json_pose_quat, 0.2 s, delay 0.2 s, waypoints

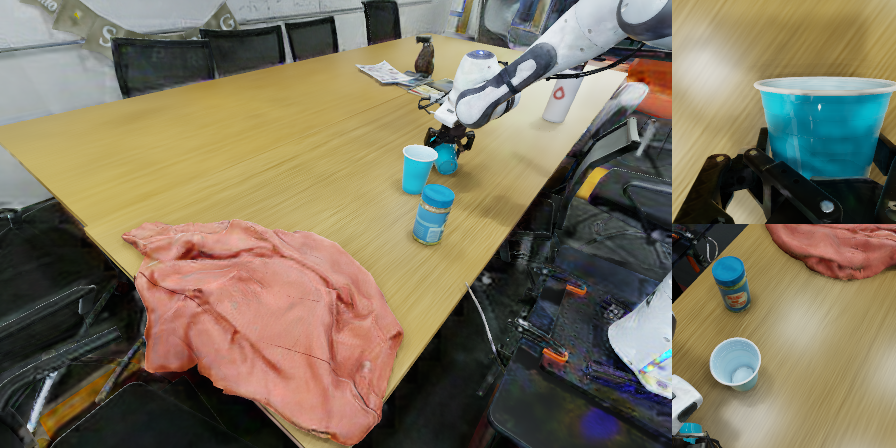R 596 -418 29, 15 -20 -97, -82 -57 -1, 83. Camera 260 678 570, 44 -66 -61, -80 -59 6
{"arm": {"position": [0.596, -0.418, 0.029], "rotation": [0.056, 0.878, -0.462, 0.113], "gripper": 0.083}}

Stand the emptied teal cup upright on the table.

{"arm": {"position": [0.605, -0.438, 0.033], "rotation": [0.060, 0.880, -0.458, 0.114]}}
